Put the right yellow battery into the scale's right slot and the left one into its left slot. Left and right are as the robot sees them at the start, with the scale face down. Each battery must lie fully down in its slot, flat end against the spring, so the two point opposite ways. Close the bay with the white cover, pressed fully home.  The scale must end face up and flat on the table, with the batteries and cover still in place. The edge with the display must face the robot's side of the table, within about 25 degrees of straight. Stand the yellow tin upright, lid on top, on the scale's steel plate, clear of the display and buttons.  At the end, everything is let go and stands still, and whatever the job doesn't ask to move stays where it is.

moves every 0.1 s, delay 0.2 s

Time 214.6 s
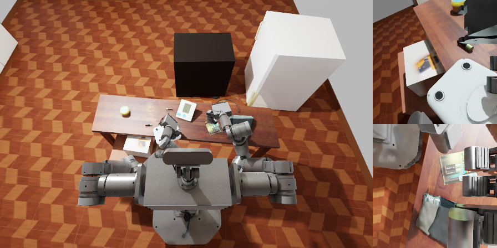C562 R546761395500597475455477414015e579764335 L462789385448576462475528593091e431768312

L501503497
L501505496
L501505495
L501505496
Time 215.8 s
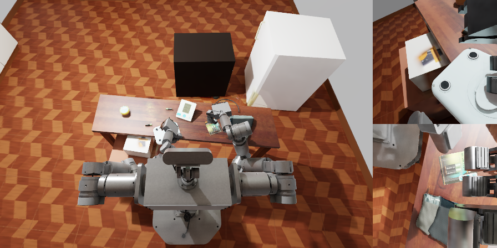C562 R546761395500597475455477414015e579764335 L463794381448576462475529592091e430770308

L500503500
L500502500
L500502500
L500503500
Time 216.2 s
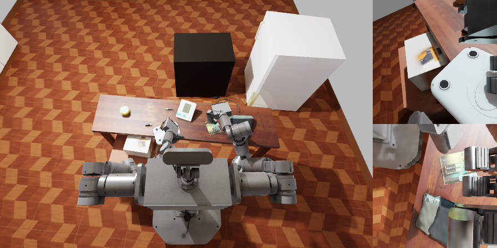C562 R546761395500597475455477414015e579764335 L463795382448576462475528592091e429770308

L500503500
L500502500
L500502499
L500503499
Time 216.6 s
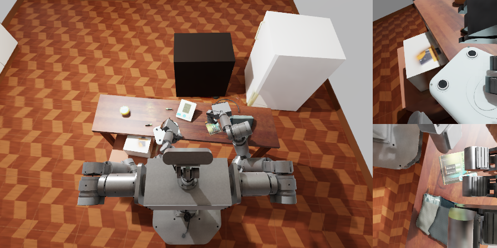C562 R546761395500597475455477414015e579764335 L463795382448577463475528593090e429770308

L500503500
L500503500
L500504499
L500503499
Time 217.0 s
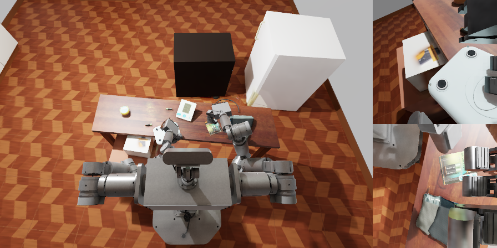C562 R546761395500597475455477414015e579764335 L464796382448577463475527593089e429770308

hold
L500502499
L500502499
L500502498
L500501498
hold
L500502499
L500502499
L500502498
L500502499
hold
L500501498
L500497498
L500493499
L500488500
